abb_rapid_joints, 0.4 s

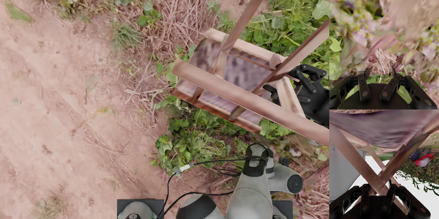R joints -4 -12 3 -139 111 114 49, 577 -110 595, 54 84 0, -84 54 0, 55. L joints -51 59 -18 -95 31 148 10, 237 -300 17, 0 1 -100, -99 13 0, 76. Camera 487 145 1055, 3 3 -100, -1 -100 -3
T_ROB_R: MoveAbsJ [-4.1,-12.4,2.9,-138.7,111.0,113.9,48.6], vmax, fine, tool0;
T_ROB_R: g_MoveTo 55.4;
T_ROB_L: MoveAbsJ [-51.1,58.5,-17.7,-95.0,30.8,147.6,9.8], vmax, fine, tool0;
T_ROB_L: g_MoveTo 75.8;

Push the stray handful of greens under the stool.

T_ROB_R: g_MoveTo 15.7;
T_ROB_L: MoveAbsJ [-50.9,58.7,-17.8,-94.9,30.9,147.6,9.9], vmax, fine, tool0;
T_ROB_L: g_MoveTo 76.3;
